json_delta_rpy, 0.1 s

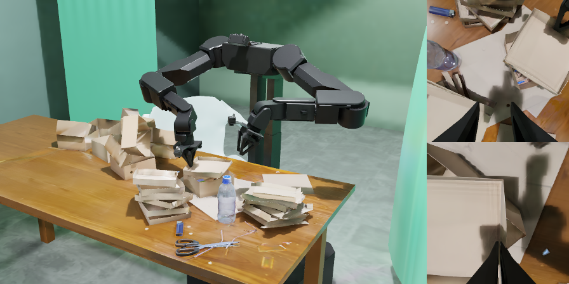R 397 5 98, -10 8 -99, 36 -93 -11, 2. L 357 231 203, 37 -29 -88, -59 -80 1, 37. Camera 1661 1268 843, -70 -63 -34, -67 74 0

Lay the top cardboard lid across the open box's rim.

{"right": {"position": {"x": 0.1, "y": -0.4, "z": 0.2}, "grip": 0.01}, "left": {"position": {"x": 0.2, "y": -0.5, "z": -0.2}, "grip": 0.38}}
